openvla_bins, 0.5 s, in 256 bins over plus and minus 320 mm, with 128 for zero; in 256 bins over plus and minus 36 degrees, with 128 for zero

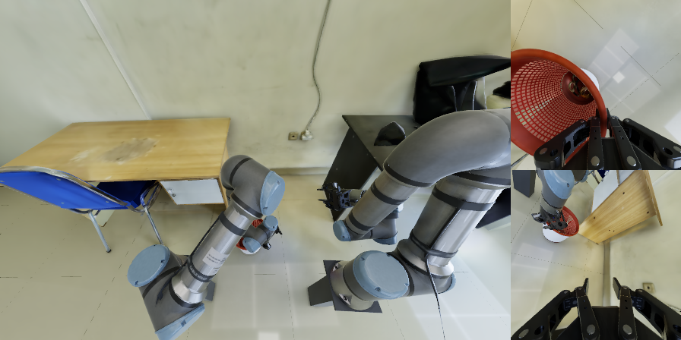R 345 132 815, -50 5 87, -10 -100 1, 53. L 31 476 981, -15 69 70, 67 59 -44, 15. Camera 548, -3 -70 -72

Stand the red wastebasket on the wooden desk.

128 128 128 128 128 128 154 134 96 96 128 128 128 0
